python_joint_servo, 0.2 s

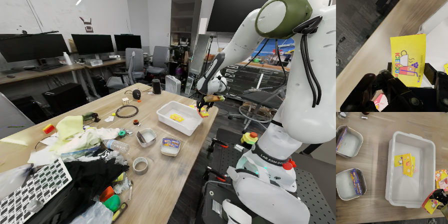R joints -11 19 -27 -140 17 156 0, 369 -310 125, 0 0 -100, 79 61 0, 58. Camera 276 507 657, 37 -72 -59, -87 -48 3
arm.servo_j([-0.183, 0.328, -0.470, -2.441, 0.301, 2.723, -0.005])
arm.gripper.move(0.058)

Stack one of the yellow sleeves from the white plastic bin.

arm.servo_j([-0.183, 0.337, -0.469, -2.421, 0.301, 2.711, 0.002])
arm.gripper.move(0.046)
